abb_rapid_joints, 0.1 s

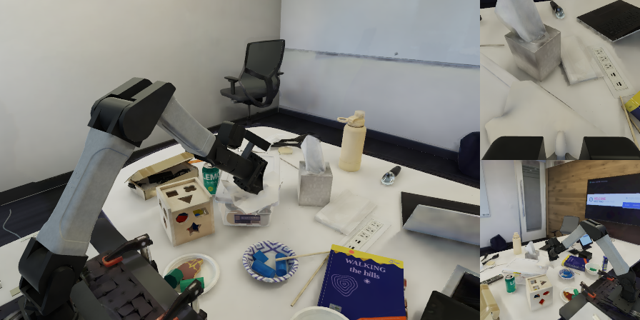R joints 9 132 84 8 20 16, 562 41 164, 77 -22 -60, -28 -96 0, 7. Camera -23 -464 656, 64 63 -45, 70 -72 -2
MoveAbsJ [8.9,131.9,84.3,8.1,19.8,15.6], vmax, fine, tool0;
g_MoveTo 6.9;

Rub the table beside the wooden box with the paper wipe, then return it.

MoveAbsJ [5.7,134.9,93.1,6.8,16.7,12.5], vmax, fine, tool0;
g_MoveTo 0.0;
